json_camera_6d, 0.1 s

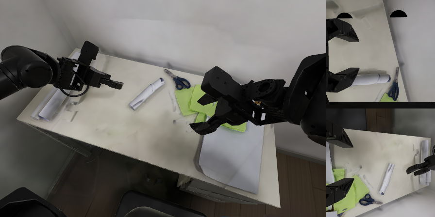R 109 19 526, -42 17 89, 36 -87 34, 79. L -218 -124 740, 33 -2 94, 82 49 -28, 72. Camera 701, 0 -50 -87
{"right": {"position": [0.109, 0.019, 0.526], "rotation": [-0.830, -0.468, -0.305, 0.363, -0.867, 0.341], "gripper": 0.079}, "left": {"position": [-0.218, -0.124, 0.740], "rotation": [0.460, -0.869, -0.179, 0.823, 0.494, -0.282], "gripper": 0.072}}

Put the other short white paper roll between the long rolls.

{"right": {"position": [0.109, 0.019, 0.526], "rotation": [-0.829, -0.469, -0.304, 0.364, -0.866, 0.342], "gripper": 0.080}, "left": {"position": [-0.161, -0.103, 0.736], "rotation": [0.523, -0.837, -0.160, 0.780, 0.545, -0.307], "gripper": 0.073}}
